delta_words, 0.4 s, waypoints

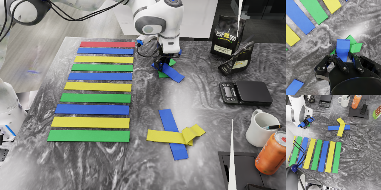R 105 677 889, 0 98 21, 62 -17 76, 50. Camera 711, 1 70 72, 100 -1 0

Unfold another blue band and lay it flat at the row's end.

R up 80 near 10 tipleft 1 close 40
